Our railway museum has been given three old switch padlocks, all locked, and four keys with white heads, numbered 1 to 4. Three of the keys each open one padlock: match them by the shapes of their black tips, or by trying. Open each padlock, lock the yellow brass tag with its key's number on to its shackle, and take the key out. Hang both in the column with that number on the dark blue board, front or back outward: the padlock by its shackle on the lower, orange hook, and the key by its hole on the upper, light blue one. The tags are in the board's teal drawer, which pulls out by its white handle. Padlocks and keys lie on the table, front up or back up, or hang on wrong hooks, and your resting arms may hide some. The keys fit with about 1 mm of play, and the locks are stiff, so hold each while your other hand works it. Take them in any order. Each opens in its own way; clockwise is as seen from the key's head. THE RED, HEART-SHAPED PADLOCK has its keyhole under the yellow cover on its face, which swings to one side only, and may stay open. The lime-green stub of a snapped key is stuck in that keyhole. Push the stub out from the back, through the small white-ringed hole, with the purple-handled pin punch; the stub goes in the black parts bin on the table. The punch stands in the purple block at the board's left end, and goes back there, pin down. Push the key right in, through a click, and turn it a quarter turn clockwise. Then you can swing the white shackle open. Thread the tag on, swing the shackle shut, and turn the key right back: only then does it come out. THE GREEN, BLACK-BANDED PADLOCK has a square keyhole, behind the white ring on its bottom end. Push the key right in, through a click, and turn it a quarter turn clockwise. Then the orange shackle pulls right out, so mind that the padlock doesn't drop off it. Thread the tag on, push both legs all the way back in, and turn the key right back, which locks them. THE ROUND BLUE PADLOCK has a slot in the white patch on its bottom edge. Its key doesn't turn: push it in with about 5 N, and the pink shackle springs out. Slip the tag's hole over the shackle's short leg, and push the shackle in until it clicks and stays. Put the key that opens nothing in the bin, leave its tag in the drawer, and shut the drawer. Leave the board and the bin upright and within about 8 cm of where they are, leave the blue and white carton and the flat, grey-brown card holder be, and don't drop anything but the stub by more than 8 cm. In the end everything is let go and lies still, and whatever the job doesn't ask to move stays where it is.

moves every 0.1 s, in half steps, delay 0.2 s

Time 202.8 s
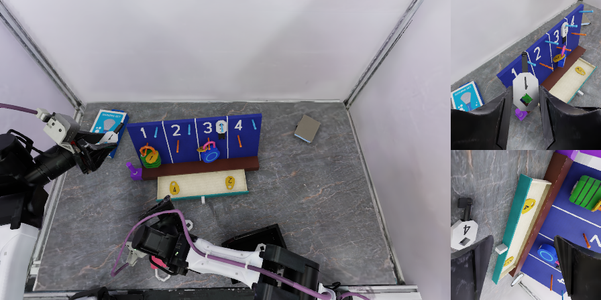C562 R461701300467572561447433552085 L432636330564522574570524433034

R549484400495410397500 L569534540597564607490
R545480403493410399500 L575542542600566604490
R528480409496420413500 L577570542585562585490
R514484417497428425500 L580596543567558569490
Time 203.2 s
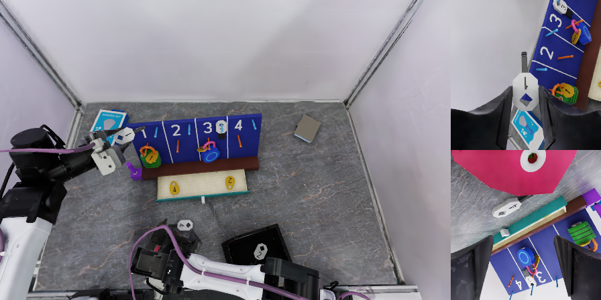C562 R465701284485587548404475515085 L443639335574527562515583446034

R503498432498448447500 L567616532533542544490
R497510443499466461500 L556622520506532525490
R494520458498482474500 L537586516496518511490
R487520468498490482500 L521550520495512505490
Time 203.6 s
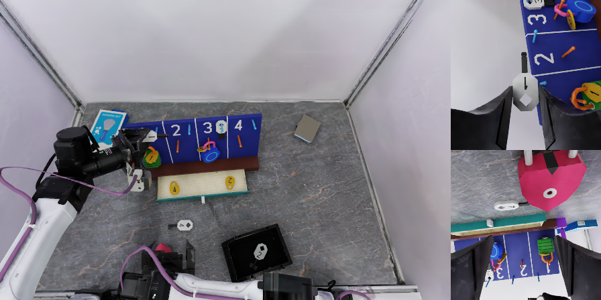C562 R461699274490589545401494491085 L451654340578535551486591460034

R484522473499496486500 L512528524498508500490
R484524475499498488500 L510520526498506500490
R482524473499500488500 L511510522
R484522473499500488500 L510500516
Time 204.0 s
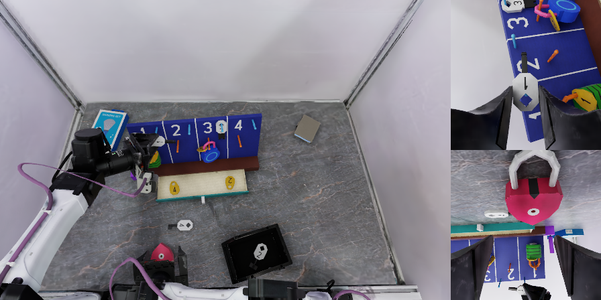C562 R455702270490589545401496487085 L453661342579538549482589459034

R497514480500502490500 L508496508
R511506487500502490500 L510496506
R523498495500504490500 L510498506
R524496497500504490500 L510498506
